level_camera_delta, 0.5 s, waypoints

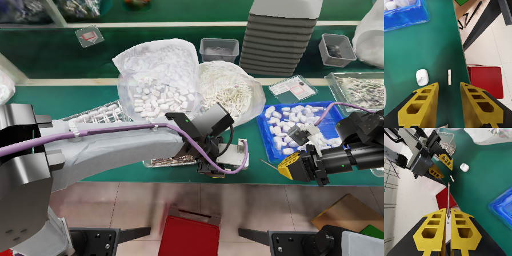R 233 443 121, -78 62 1, 47 58 66, 4. L 85 507 150, 51 85 -10, -18 -1 -98, 34. Camera 546, -1 88 48, 100 2 0

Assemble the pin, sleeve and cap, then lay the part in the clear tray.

R500500500500500500496 L504512498500500501483
